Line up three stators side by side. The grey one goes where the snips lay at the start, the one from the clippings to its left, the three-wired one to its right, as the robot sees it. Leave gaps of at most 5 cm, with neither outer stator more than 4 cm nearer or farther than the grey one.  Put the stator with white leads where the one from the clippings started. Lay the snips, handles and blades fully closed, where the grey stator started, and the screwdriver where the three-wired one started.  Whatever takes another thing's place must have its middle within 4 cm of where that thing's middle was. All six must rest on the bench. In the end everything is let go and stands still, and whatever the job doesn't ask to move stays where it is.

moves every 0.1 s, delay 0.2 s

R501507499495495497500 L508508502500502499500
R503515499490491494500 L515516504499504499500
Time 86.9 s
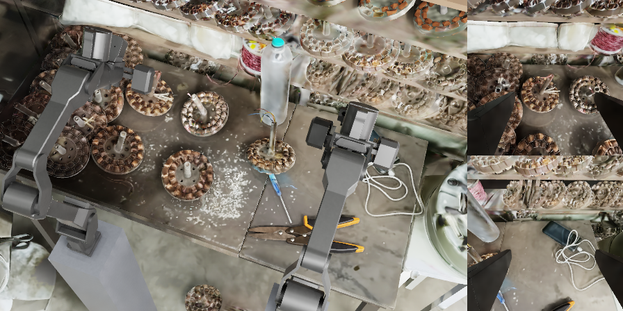C559 R568756421527566570593500464086 L437757469526565571594499466085

R504526497482483489500 L526529505499507499500
R504533495477477487500 L534538504499509498500
R504536493475472487500 L539545500499511497500
R503536491475470489500 L539546496498512497500
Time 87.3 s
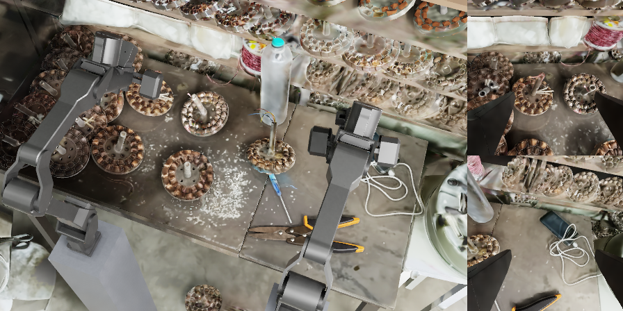C559 R569763420524575562597485481086 L444765471532565569591498459085

R502534489477468492500 L535543491498511498500
R501532488478466494500 L531539488498510498500
R501531486480465496500 L522529490499507498500
R499529485481464498500 L515521491500505498500
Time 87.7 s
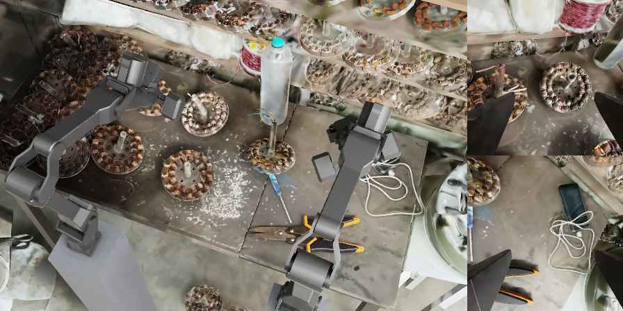C559 R570777415512590541592474530086 L459783468545566561584494446085

R498528483483463502500 L507511495
R497525483485462504500 L502504499
R496523483487462507500 L500500500
R495521482489462509500
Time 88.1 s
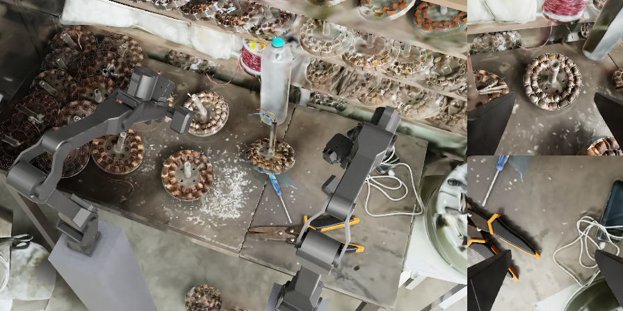C559 R570789409496598519564488576086 L464790465550565558580492441085

R494517483492465512500
R494514484494468513500
R496509489497476510500
R497506492499483508500
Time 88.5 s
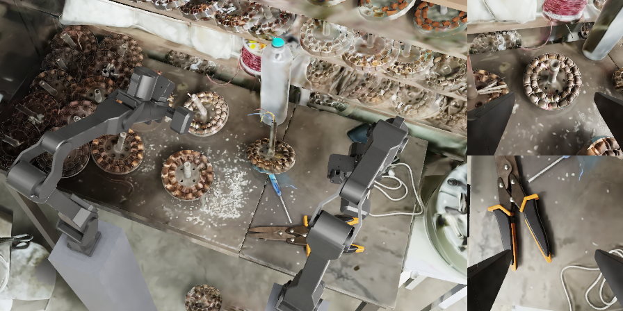C559 R568797402477597499518506598086 L464790465550565558580492441085

R498503496499492504500
R499501499500497502500
hold
hold
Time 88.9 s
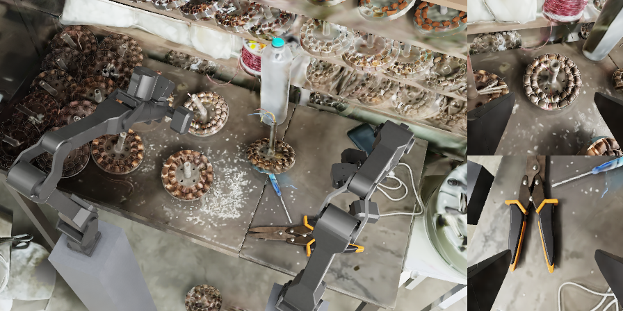C559 R567799399469595491497508600086 L464790465550565558580492441085

hold
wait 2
R498510497497503499500 L502502502
R496521494493506498500 L504504504
R492534487489509496500 L506507507499500501492
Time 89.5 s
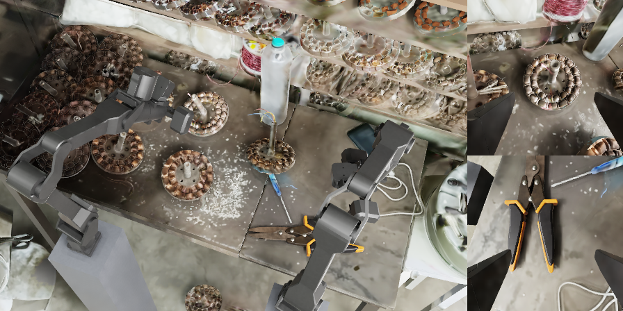C559 R567799399468594491498509600086 L464790465550565558580492441085

R491541484487510494500 L507508508499500501492
R492540487488507496500 L509511510500500500489
R493535493491504498500 L512513510
R494524492495502500500 L512515512500501500485
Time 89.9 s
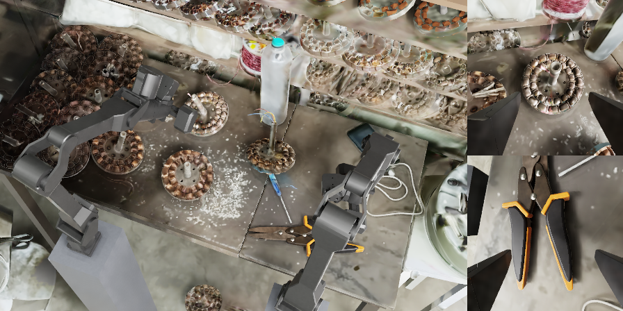C559 R564812395472594481510523597086 L467793468549566557580492441074

R495516490 L512515512
R495508484 L511514512500500500489
R495503481 L511513510
R496502483503500502500 L509511510500500500492
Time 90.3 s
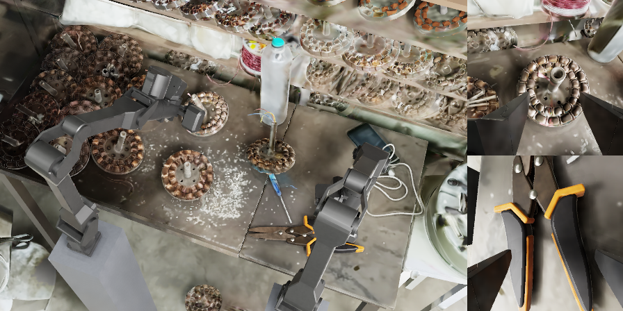C559 R561821391472593476514529595086 L471799472550566557580492440056

R497504487506501503500 L508510509
R498506493509502506500 L507509507500500500494
R499506497511502507500 L505508507500500500494
R500505498512502507500 L505506506
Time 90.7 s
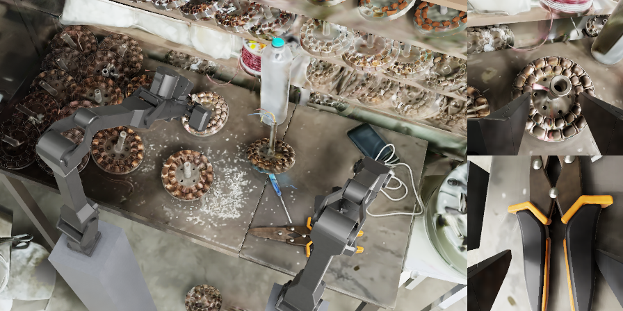C559 R560823385469593481514524596086 L475803476550566557579492440049

R500505499513502506500 L505505505
R500505499512502505500 L504505504
R500503500511502504500 L504504504
R500502500506501503460 L502502503500500500460
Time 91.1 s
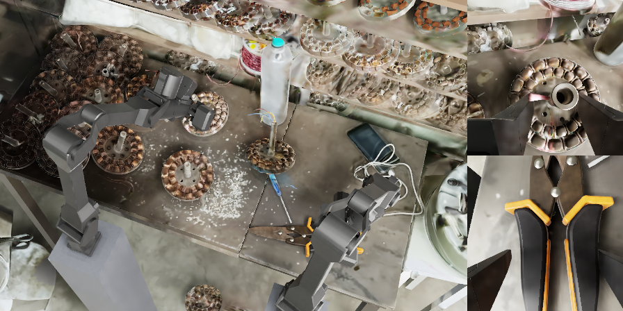C559 R560825385460592498515509598086 L477806478550566557579492440043

R500501499502500501460 L501501501500500500460
R500500500500500500460 L500500500500500500471
R500500500500500500460 L500501500500500500487
R499500500500500500460 L500501500500500501487
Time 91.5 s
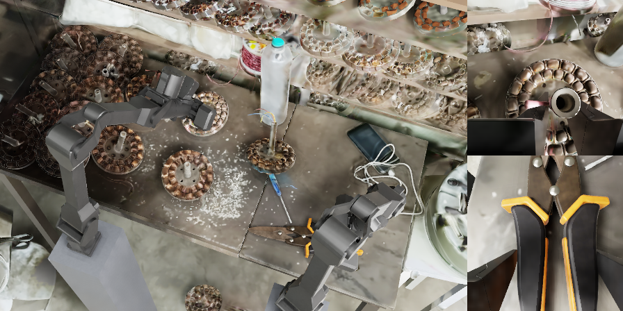C559 R560825384457590506516502599074 L477807479550566557579492440013

R500500500500500500460 L500500500500500500487
R500499500 L500498500
R500497499 L500498500
R500491500 L500493500
R500486501 L500487501
R500479500 L500478500
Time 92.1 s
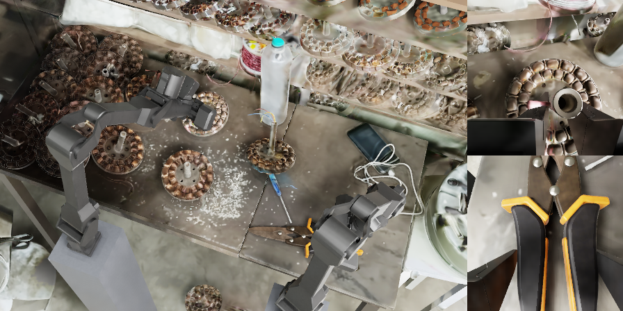C559 R560825384458590505516502599074 L477807479550566556579491440013

R499474499 L501470501
R499476500 L501468502
R499480499 L502469502503500498490
R499489500 L502479502503500498490
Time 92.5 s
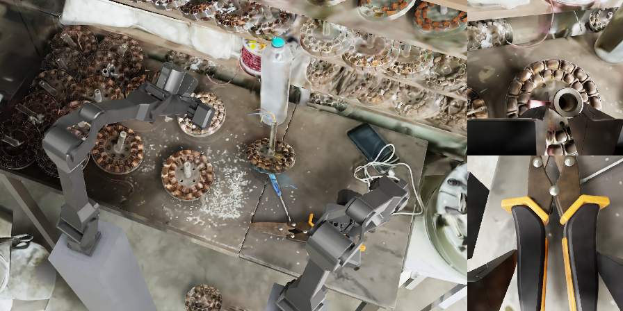C559 R560817384458590505516502599074 L476803478547570554580492441013

R499496500 L502488502
L502492502
L502491503
L502491503
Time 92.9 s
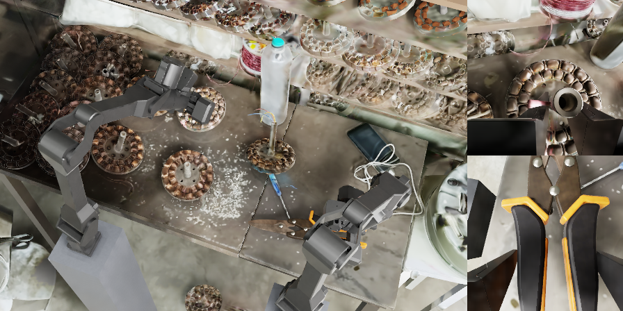C559 R560813384458590505516502599074 L476799478547569554580492441013

L502492502
L501495501
L501498500
hold
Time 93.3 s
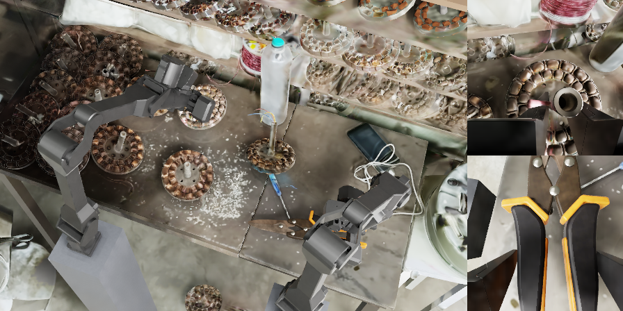C559 R560813384458591505516502599074 L476797478548568556580492441013

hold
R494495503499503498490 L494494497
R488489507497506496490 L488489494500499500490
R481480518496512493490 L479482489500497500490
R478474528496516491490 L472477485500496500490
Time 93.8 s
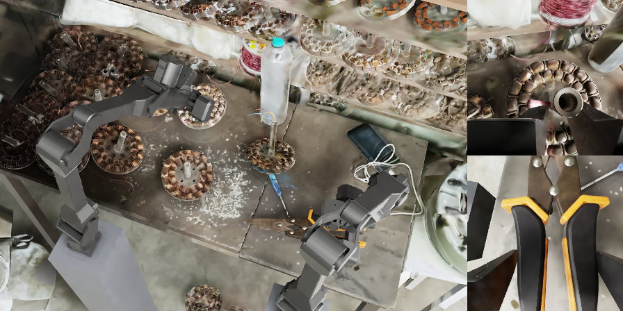C559 R558812385459591506519502598074 L475795478548568556580492441013

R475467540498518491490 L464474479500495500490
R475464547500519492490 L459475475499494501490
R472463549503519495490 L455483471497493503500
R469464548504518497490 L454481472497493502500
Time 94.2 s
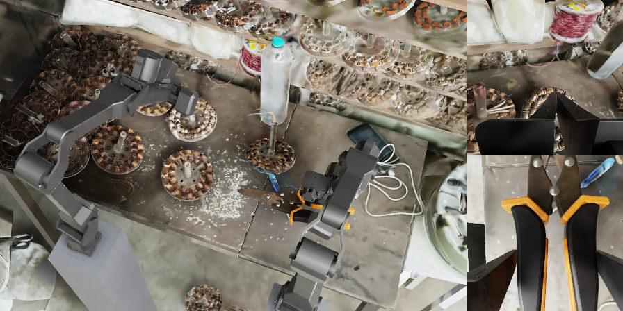C559 R549801397472596508540504592074 L464780472547563562583492445000

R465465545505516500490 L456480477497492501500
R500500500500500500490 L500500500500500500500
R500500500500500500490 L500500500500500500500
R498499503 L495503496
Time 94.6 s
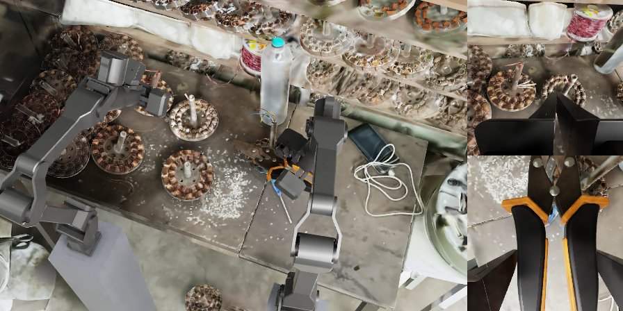C559 R538789414478596518559498581074 L449770464541563566588492453000

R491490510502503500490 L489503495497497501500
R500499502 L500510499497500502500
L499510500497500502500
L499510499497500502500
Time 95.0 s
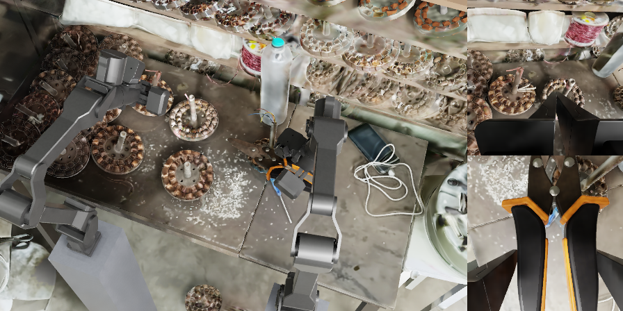C559 R538789414478596517559499581074 L449768464542561567588492453000

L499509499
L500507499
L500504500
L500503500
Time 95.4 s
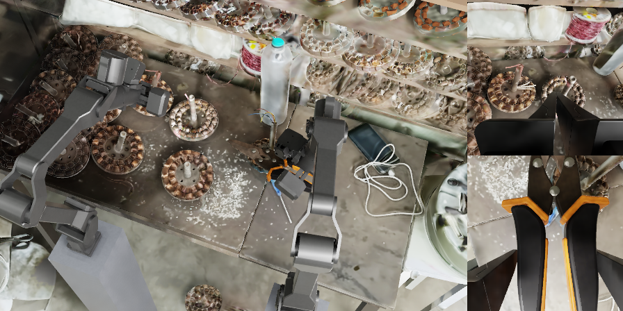C559 R538789414479596517558499581074 L449769464541563566588492453000

hold
hold
hold
hold
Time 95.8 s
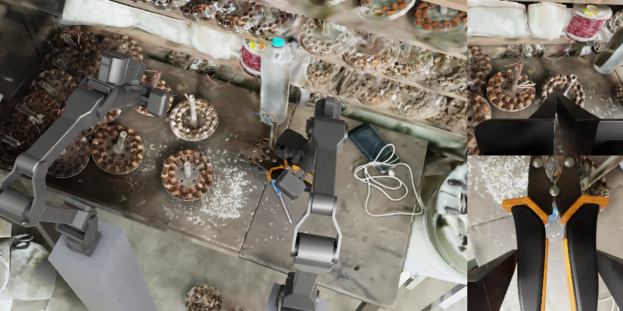C559 R538789414479596517558499581073 L449770463541564566588492453000

L505508500500502500515
L510516500500503501515
L517530498499505503540
L521537497499506504529
L521540494499507503540
L519536492500506503527
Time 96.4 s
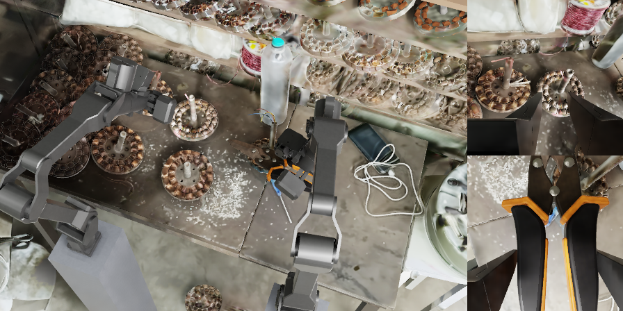C559 R538789414479596517558499581073 L454778463543565563586493449036

L514528493500505503530
L510521494500504502513
L504510497500501501507
L502504499
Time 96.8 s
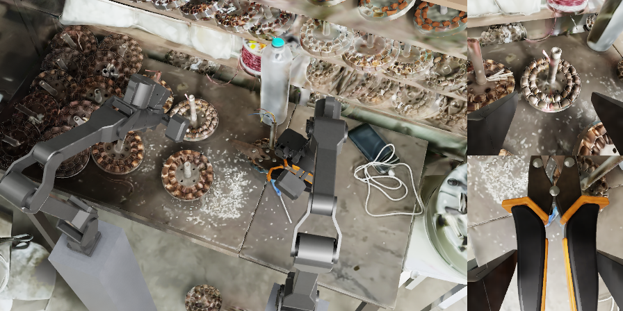C559 R538789414479596517558499581073 L460791460545567559582497442083

hold
hold
hold
hold
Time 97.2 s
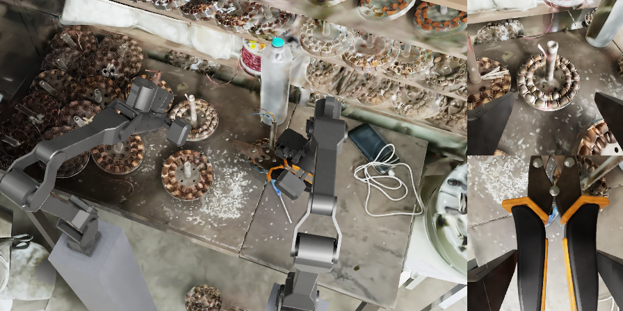C559 R538789414479596517558499581073 L461793459545567559581497441086

L505504508501500500489
L511507516502500500489
L517515526503500501479
L521519531504499501486
L519522527502500501480
L515519522
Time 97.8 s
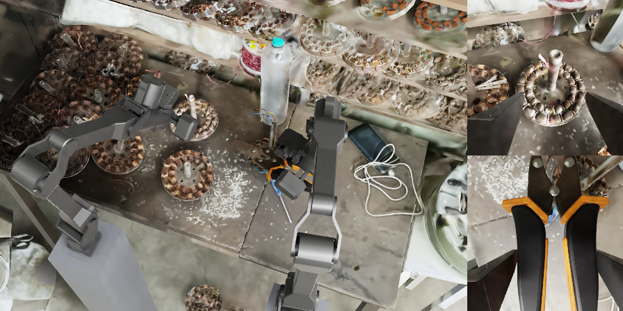C559 R538789414479596517558499581073 L466798467544566561581499442057

L511515516500500500491
L509513512501500500505
L505506506501500500460
L502502502500500500460
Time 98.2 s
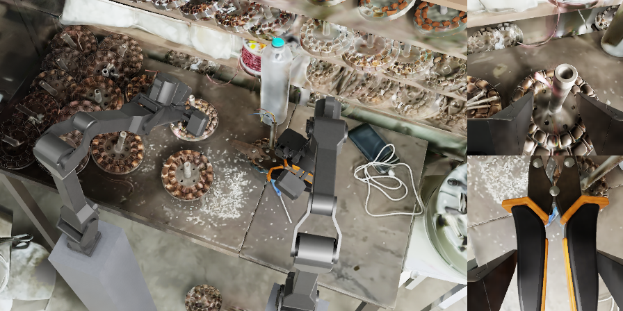C559 R538789414479596517558499581073 L471805475544566562581501442045

L500500501500500500470
L500500500500500500487
L499500500500500500487
L499501500500500500487
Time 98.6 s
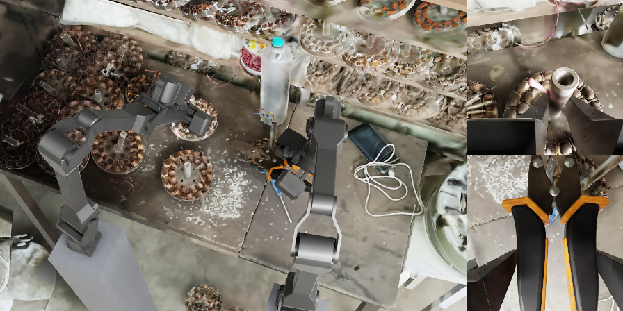C559 R538789414479596517558499581073 L473806476544565562581501442013

L500499500
L500497500
L500492500
L501486501
L500478500
L500470501
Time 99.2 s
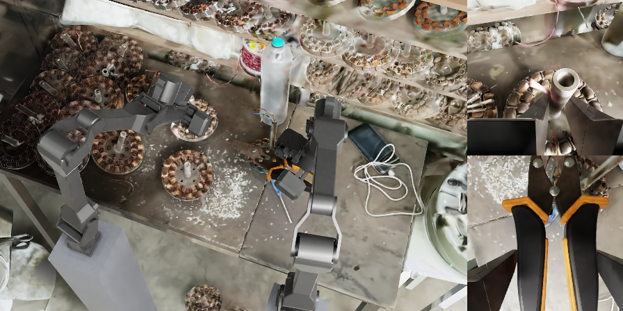C559 R538789414479596517558499581073 L472806475543567560581501442013

L501467501
L502469502503500498490
L502480502
L501488502
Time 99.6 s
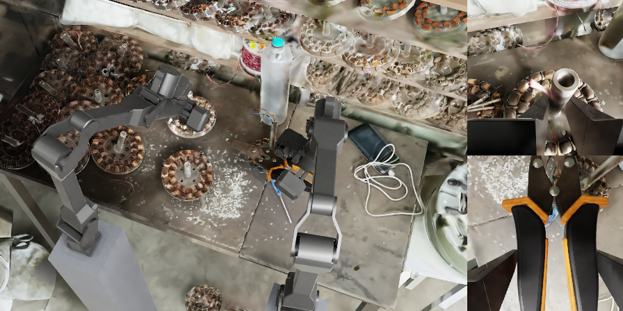C559 R538789414479596517558499581073 L471799475542569559581501442013

L502491502
L502491503
L502490503
L502490503
L502493502
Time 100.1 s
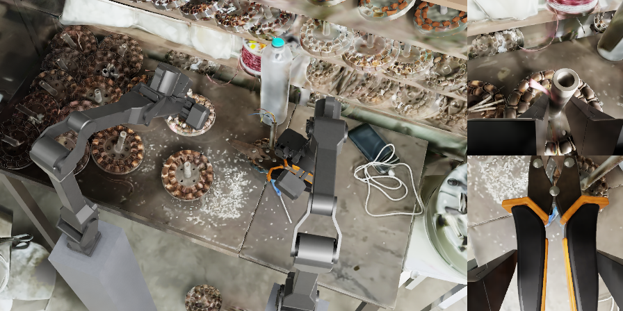C559 R538789414479596517558499581073 L471798475542569559581501442013

L501495501
hold
hold
hold
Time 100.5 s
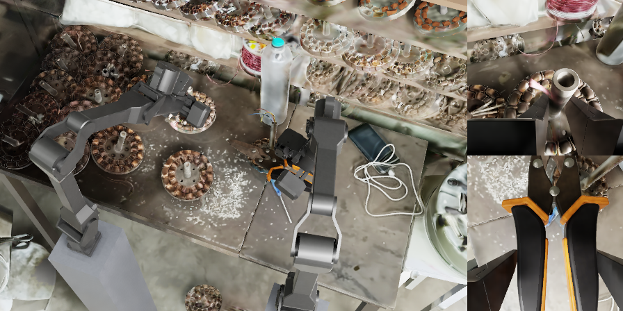C559 R538789414479596517558499581073 L472796475542567561581501442013

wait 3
L492494498499499500490
L486487495499498500490
R491502503501503500490 L475477492500496500490
R482505505502506500490 L468471489500494500490
R471500516503510502490 L460464485501493500490
R465494526504512504490 L455463482500492500490
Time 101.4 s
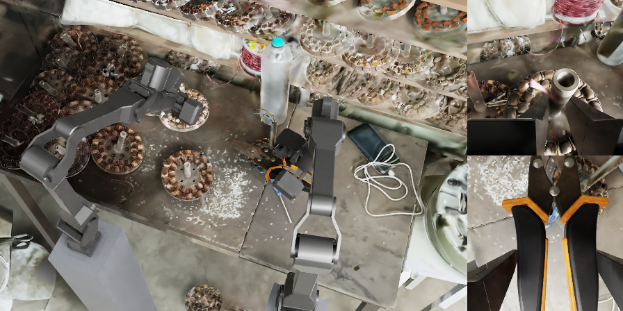C559 R536790414479596518560498580073 L465789473541567562583500445013

R461483537505512505490 L454462480500491500490
R461477543505512505490 L456463480500491500490
R460477546504510505490 L463467483500492500490
R459480546503509506490 L469471486500493500490
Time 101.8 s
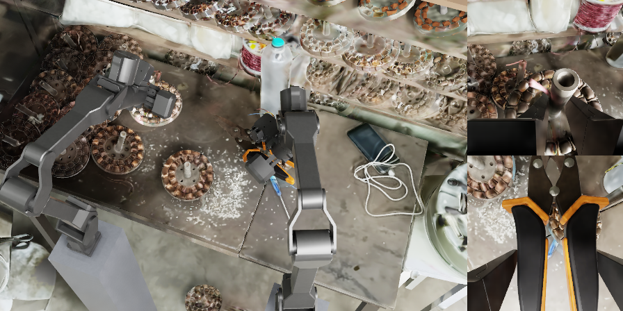C559 R522786426479594527572497569073 L448774466533567566589501455013

R459495547503508506490 L478478491500494500490
R460508549502507506490 L484484493500496500490
R466527546501505504490 L492492497
R471536543501504503490 L497498499
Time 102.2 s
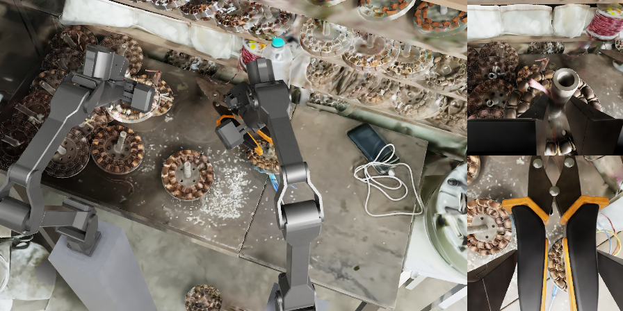C559 R505782444476591533580499560073 L437762461527567570593501464013

R478545538501503502490
R481548535501502502490
R485545527
R487540521501501501490
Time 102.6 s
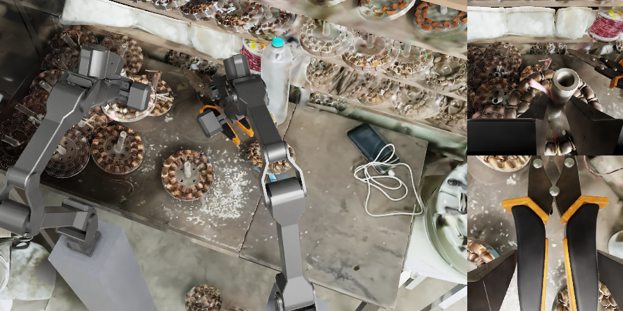C559 R494798461474590535583502556073 L435761460526567570594501465013

R492536514
R495534510
R498529505
R500522502
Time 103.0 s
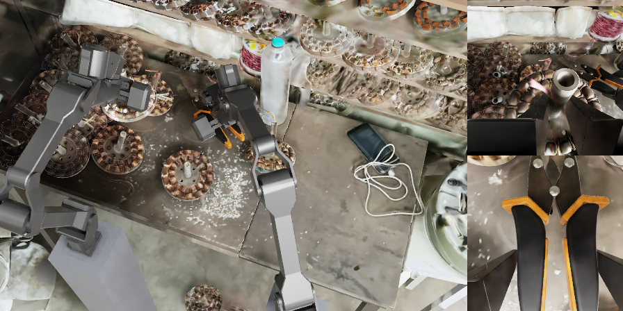C559 R490815468473589536584503555073 L435761460526567570594501465013

R501517501
R501515501
R500510501500501501514
R500504501500501501513
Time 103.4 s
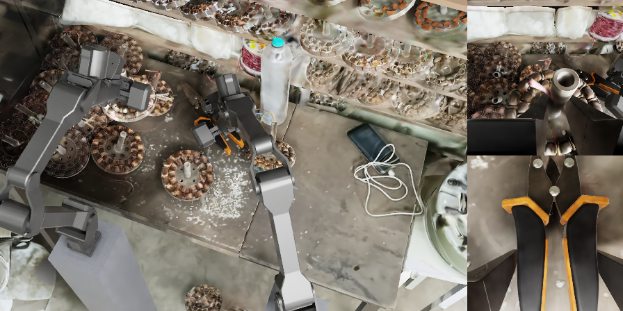C559 R490824468474589536584503555073 L435761460526567570594501465013

R501500501500500500513
hold
hold
R501502499
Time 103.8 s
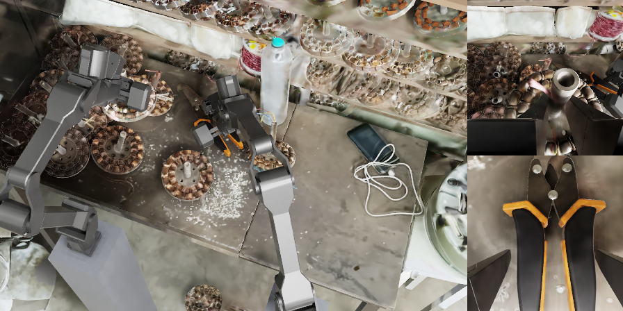C559 R489824469473589537584503554087 L435761460526567570594501465013

R501502499
R501502499
hold
hold
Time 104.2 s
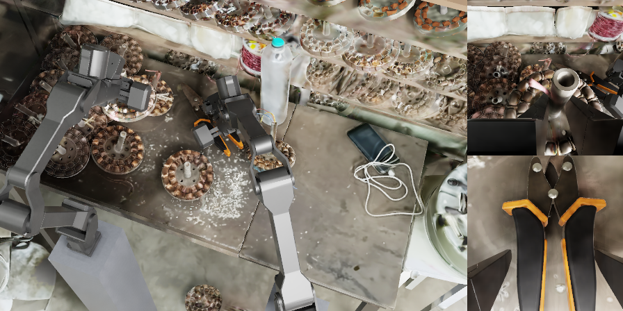C559 R489825469473589537584503554086 L435761460526567570594501465013

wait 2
R501487498
R504475496
R507455491
R510443487501501500500
R513438480500503500500
R515437475499503500500
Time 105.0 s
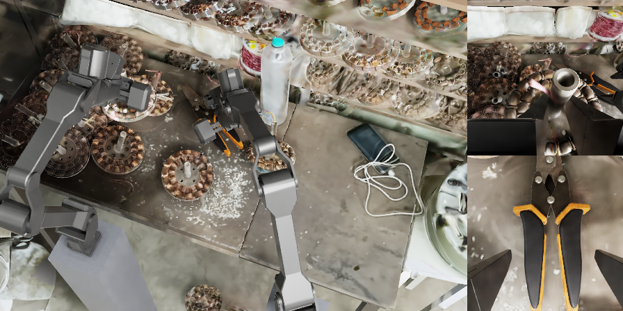C559 R491813466473589537584503554086 L435761460526567570594501465013

R522442470498506500500
R528448467498508500500
R540462465497513500500
R549474464496518500500
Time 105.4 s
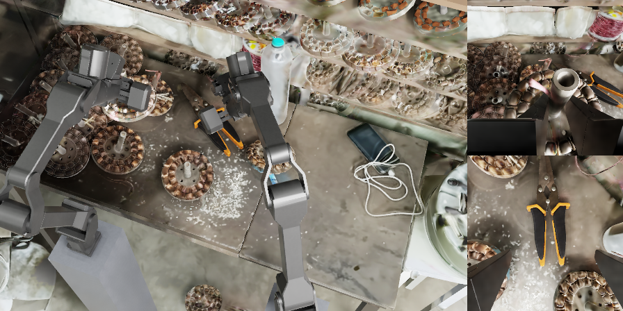C559 R498788456475590537587504549086 L435761460526567570594501465013

R554494470494521500500
R553508477494523500500
R540515486495518500500
R528514493497513500500
